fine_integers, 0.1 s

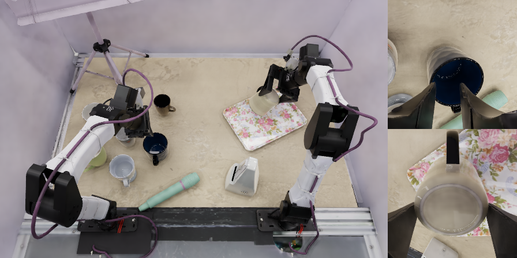R 444 -285 117, 35 39 -85, -8 -89 -44, 83. L 279 180 125, 40 -25 -88, 1 -96 28, 27. Camera -152 18 966, 47 -1 -88, 0 -100 0
44439,-28544,11730,-26570,2193,-4555,8342,27874,18015,12549,28047,968,5802,2723

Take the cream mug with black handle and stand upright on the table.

43790,-24965,16258,-24432,2298,-5337,4230,28941,15661,14209,25912,1195,5533,2742
